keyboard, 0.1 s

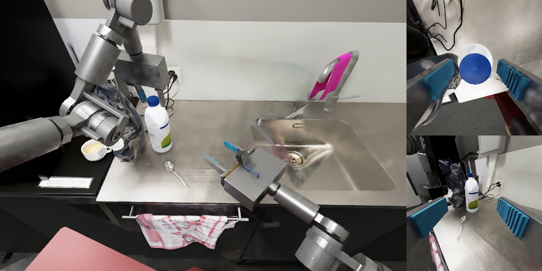R 47 417 356, -70 8 71, 71 0 70, 74. L -167 378 553, 6 98 19, 95 0 -32, 64. Base. Head 21 45. Camera 615, 1 70 71, 100 -1 0

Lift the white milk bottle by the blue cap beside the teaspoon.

L> f2 x41
